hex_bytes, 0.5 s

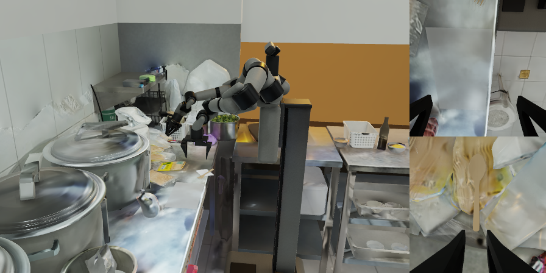R -217 731 2050, -50 84 -21, -40 -1 92, 22. L -38 665 1560, -2 100 -2, 99 1 -12, 89. Camera 833, 0 34 94, 100 0 0

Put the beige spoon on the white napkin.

7E08188847E87E780ABFC80080080080080080001F
